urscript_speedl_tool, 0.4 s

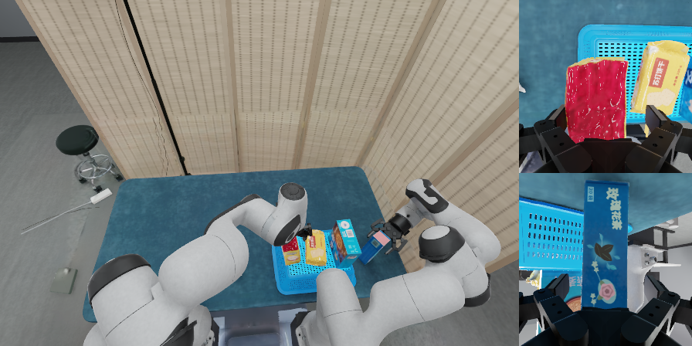R 515 1031 438, -76 36 -54, 58 0 -82, 85. L 132 906 401, 10 100 0, 99 -10 10, 85. Camera 1154, 1 78 63, 100 -1 0

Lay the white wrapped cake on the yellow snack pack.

speedl(in_tool([-0.025, 0.004, -0.125, 0.02, 0.23, 0.00]), a=5) # right
rq_move(0) # right
speedl(in_tool([0.002, -0.059, -0.080, 0.01, -0.05, 0.66]), a=5) # left
rq_move(0) # left
